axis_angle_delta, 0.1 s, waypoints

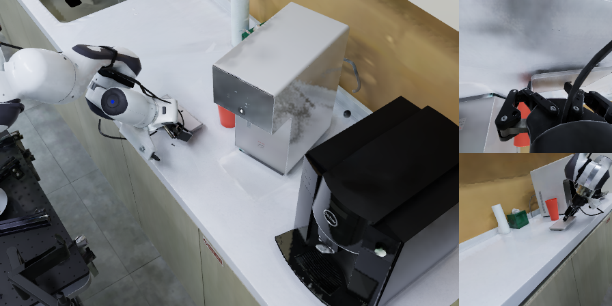R 590 -137 22, 62 18 -77, -13 98 13, 80. Camera 79 -1126 1193, 37 53 -76, 82 -57 0

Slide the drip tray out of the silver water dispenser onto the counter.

position: 0.9 1.6 0.5; rotation: 0.76 -0.06 -0.65 1.7; gripper: 7.0
